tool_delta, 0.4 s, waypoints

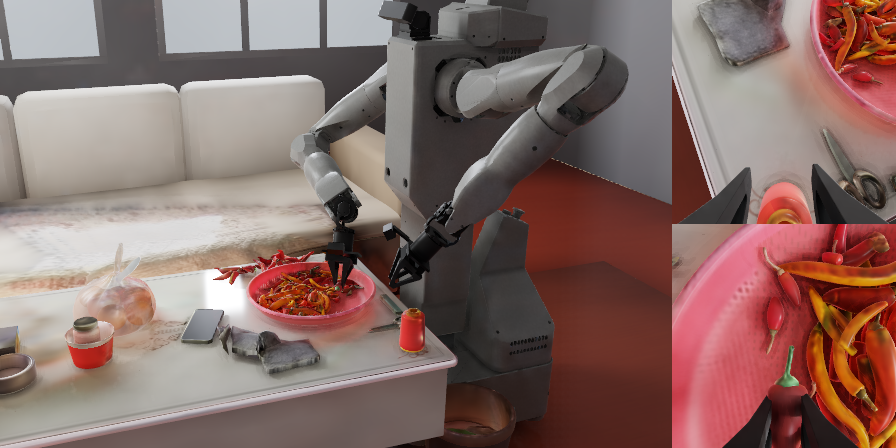R 8 817 1748, -9 86 -50, -98 2 21, 16. L 139 703 1533, -63 77 6, 9 -1 100, 37. Camera 886, 0 34 94, 100 0 0

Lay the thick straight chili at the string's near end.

R387552407501500511495 L500500500500500500501
